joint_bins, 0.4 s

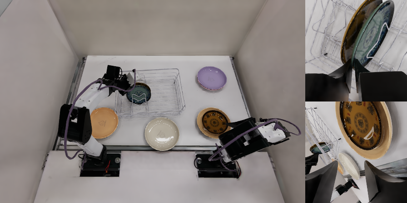R joints -71 72 41 -68 -47 -12, 148 -375 114, 64 37 -67, -60 -29 -74, 48. L joints -14 91 65 -24 23 42, 381 169 129, 48 -52 -71, -84 -51 -19, 4. Camera -170 26 940, 50 1 -87, 1 -100 0

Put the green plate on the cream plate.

128 124 147 105 129 127 254 124 106 121 132 119 130 0
